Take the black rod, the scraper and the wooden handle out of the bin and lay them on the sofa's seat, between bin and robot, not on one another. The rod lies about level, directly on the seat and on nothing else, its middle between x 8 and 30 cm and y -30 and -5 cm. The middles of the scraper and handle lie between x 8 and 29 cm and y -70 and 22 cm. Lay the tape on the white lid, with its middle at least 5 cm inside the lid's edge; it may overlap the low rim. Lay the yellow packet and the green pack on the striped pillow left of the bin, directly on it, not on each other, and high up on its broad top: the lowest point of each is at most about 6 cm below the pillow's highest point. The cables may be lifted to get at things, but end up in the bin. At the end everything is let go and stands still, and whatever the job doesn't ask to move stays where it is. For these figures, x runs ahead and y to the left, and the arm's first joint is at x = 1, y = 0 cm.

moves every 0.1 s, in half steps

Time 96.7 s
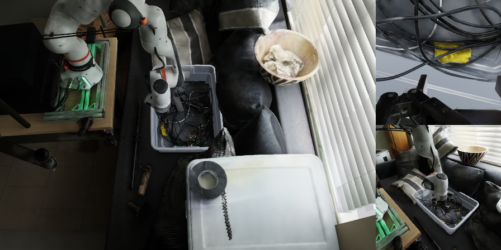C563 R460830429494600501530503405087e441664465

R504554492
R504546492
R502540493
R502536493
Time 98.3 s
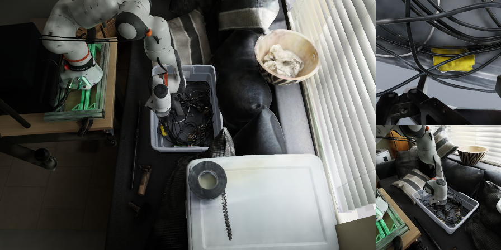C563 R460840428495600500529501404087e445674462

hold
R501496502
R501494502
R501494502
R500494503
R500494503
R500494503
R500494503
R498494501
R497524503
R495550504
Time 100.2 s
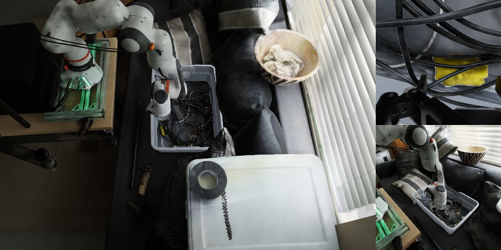C563 R459853430495600501529502404087e446686458

R498536494
R498534494
R498532494
R498534494
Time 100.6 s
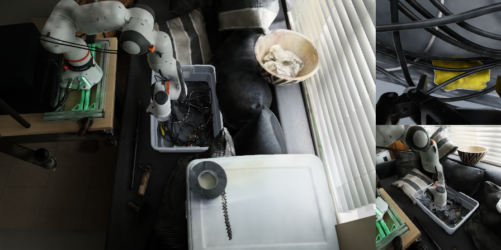C563 R459855430495600500529502404087e446688457

R496536495
R496534495
R495530494
R495524494
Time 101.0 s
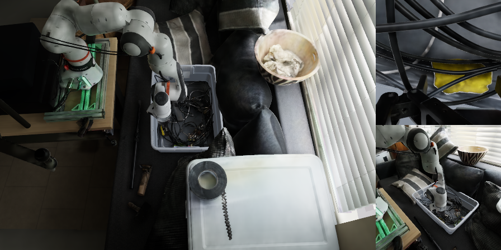C563 R459857430495600500529502404087e446690457

R496520495
R496518495
R496518495
R496516495
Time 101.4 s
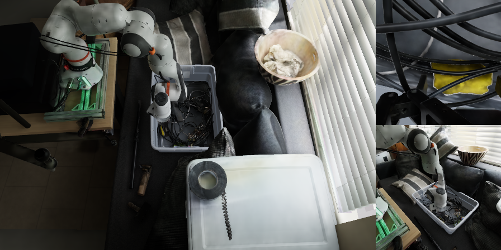C563 R459858429495600500529501404087e446691457

R497514497
R499508498
hold
hold
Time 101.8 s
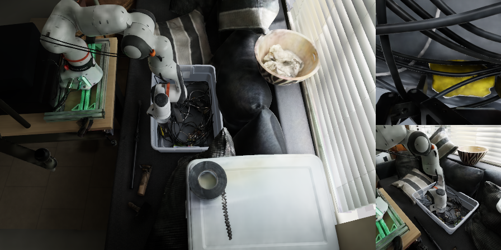C563 R459860429495600500529501404087e447693457

R502496499
R500496500
R500496500
R500496500
R500496500
R500496500
R500496500
R500496500
R500496500500500500475
R500496500500500500475
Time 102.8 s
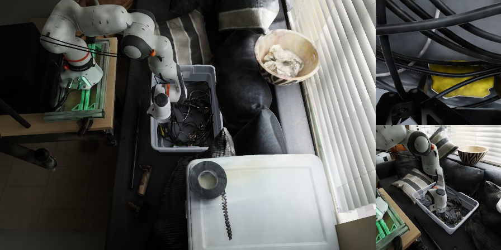C563 R459860429495600500529501404081e447693457

R500496500500500500477
R498496501500500500486
R498496501500500500487
R498496501500500500487
R498496501
R498496501
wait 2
R500456503
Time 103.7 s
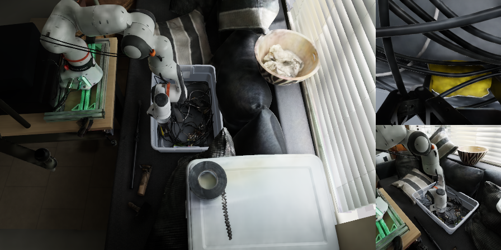C563 R459860429495600499529501404075e446692457

R503416503
R502378506501496502490
R502354512501494502490
R500344518503490503490
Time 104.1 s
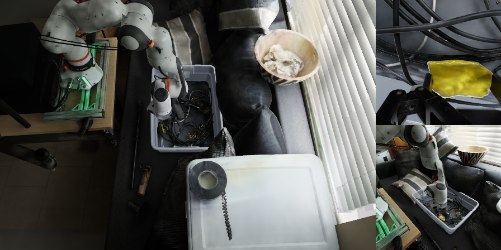C563 R462846427497600498531499405075e445680459

R496344529504486505490
R494348539504482505490
R492354543504478505490
R495358546505476506490
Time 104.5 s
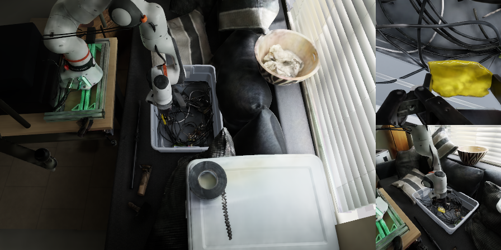C563 R464825430498600497541499409075e440660467

R498360547504474507490
R496398535502482506490
R491438526502492506490
R487474516
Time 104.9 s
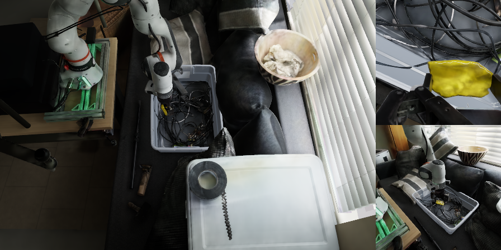C563 R465810435498600498550500414075e432647475

R487496503
R492502496
R496502498
hold
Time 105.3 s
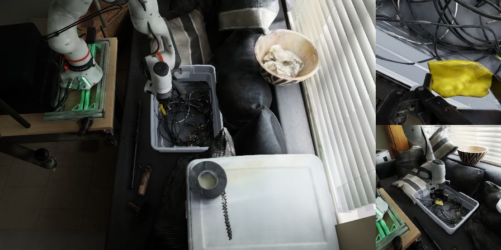C563 R463809435496600499550501413075e432646475

hold
R503502503
hold
hold
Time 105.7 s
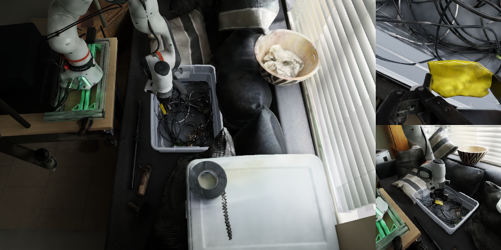C563 R464809436495600499550501413075e431646476

R500504497
R499504496
R499504496
R499504496
R500504497
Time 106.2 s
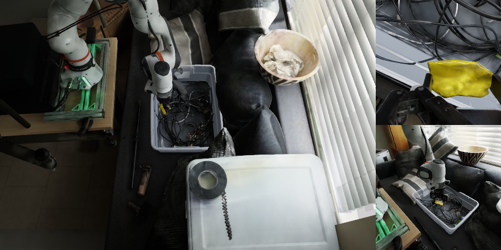C563 R463809436495600499550501413075e432646476

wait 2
R504500499
R504500499
R504500499
R515500511500492497490e500500500
R540502547503468497490e500502518
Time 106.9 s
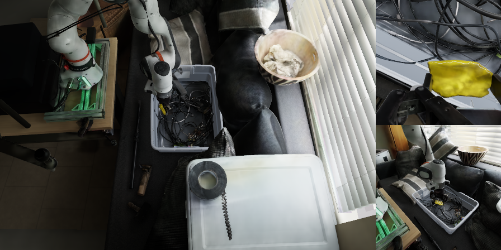C563 R463810436495600499551502414075e432647477

R575502604505436496490e498506544
R606504675505398496490e494510576
R623504750507366496490e487514608
R587504701505398496490e489514588
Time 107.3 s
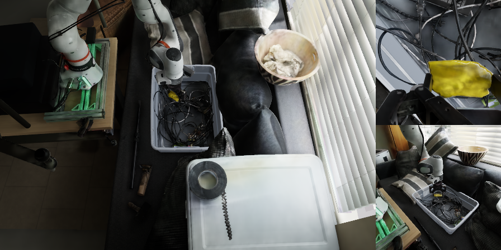C563 R478809460497600500586503449075e430647486

R574506739505382496490e482518599
R556506776503354497490e473522607
R541504712503386497490e479518578
R521500766503370495490e465520595
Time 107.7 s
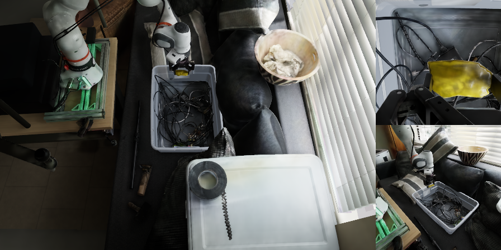C563 R486808499499600500599501511075e426649501

R490496803500348494490e452522604
R487498734502382496490e462518579
R455494769502374496490e449520588
R427492775499362493490e440522587
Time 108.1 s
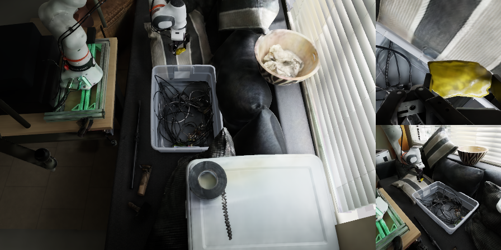C563 R481807540502600500570499572075e418650514

R442494704499394496490e458518562
R420490712500396494490e449518564
R412490696499396493490e449516557
R410488681499402493490e452516551
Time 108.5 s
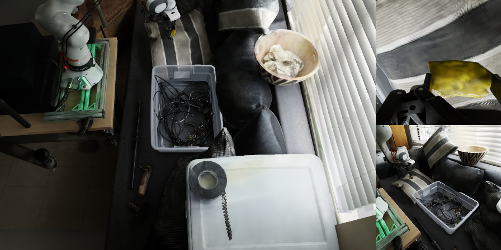C563 R468805572506600501520498598075e410652524

R425492640499426496490e461514538
R456496582500456497490e480510522
R489500536500478500490
R508502509501488502490
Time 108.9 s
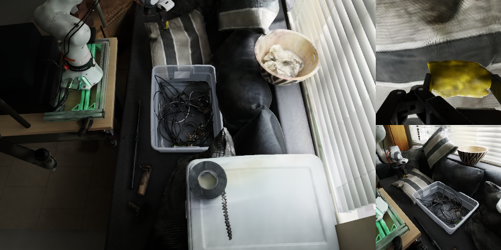C563 R460804585507600502497498600075e405653528

R512502505501494502490
R509500508
R503500513
R499500514
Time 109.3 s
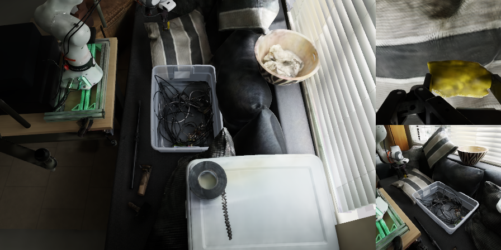C563 R461804585507600502496498600075e406653528

R496500511
R497500505
hold
hold
